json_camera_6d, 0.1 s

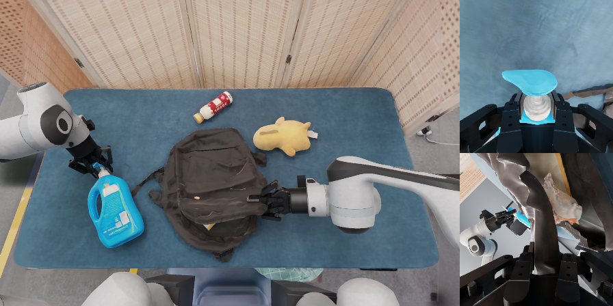R 73 147 750, -96 7 26, 15 94 31, 9. L -432 64 843, 18 69 70, 91 -38 15, 33. Camera 878, -1 -40 -92
{"right": {"position": [0.073, 0.147, 0.750], "rotation": [0.224, -0.334, 0.916, 0.147, 0.940, 0.307], "gripper": 0.009}, "left": {"position": [-0.432, 0.064, 0.843], "rotation": [-0.369, -0.610, 0.701, 0.913, -0.380, 0.149], "gripper": 0.033}}

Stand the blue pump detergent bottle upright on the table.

{"right": {"position": [0.074, 0.149, 0.751], "rotation": [0.227, -0.336, 0.914, 0.153, 0.939, 0.307], "gripper": 0.000}, "left": {"position": [-0.433, 0.051, 0.818], "rotation": [-0.336, -0.690, 0.641, 0.934, -0.332, 0.132], "gripper": 0.000}}
